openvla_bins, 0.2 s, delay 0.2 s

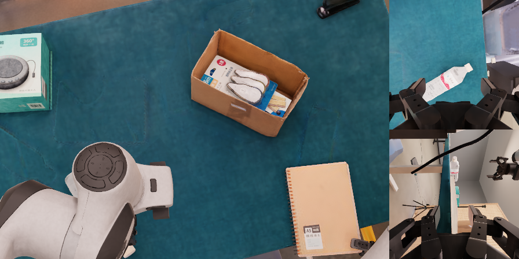R 365 265 1224, -97 -22 3, 4 -29 -96, 45. L -122 148 1008, 0 31 95, 8 95 -30, 85. Camera 1252, 0 -30 -95

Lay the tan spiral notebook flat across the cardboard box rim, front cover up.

128 128 128 127 128 128 134 128 128 128 128 128 128 255
